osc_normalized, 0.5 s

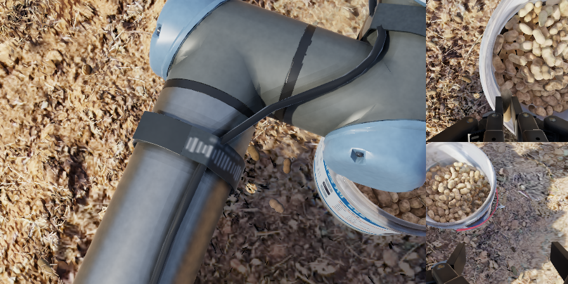R 378 -338 453, 47 -1 -88, 1 -100 2, 88. L 588 -93 308, 1 0 -100, -51 -86 0, 11. Camera 369 57 953, 26 4 -97, 1 -100 -4

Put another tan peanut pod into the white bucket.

[0.000, 0.000, 0.000, 0.000, 0.000, 0.000, -1.00, -0.018, -0.455, -0.445, 0.000, 0.000, 0.000, 0.75]
